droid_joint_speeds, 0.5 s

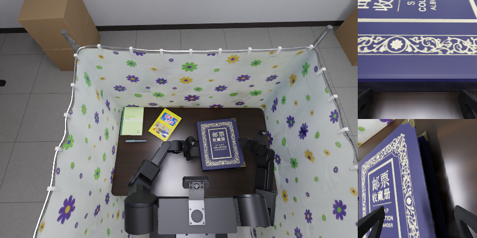R joints 4 25 -17 -104 -59 -7 72, 378 -340 116, 58 40 -71, -10 -83 -55, 80. L joints 21 -12 -38 74 15 -55 -26, 360 -57 23, 5 -82 -57, -100 -6 0, 99. Camera 26 51 1289, 40 1 -92, -1 -100 -1

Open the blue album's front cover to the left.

[0.03, 0.08, 0.06, -0.01, -0.07, -0.06, -0.08, 0.20, 0.22, -0.15, 0.03, 0.13, 1.27, 0.17, -1.22, 0.01]
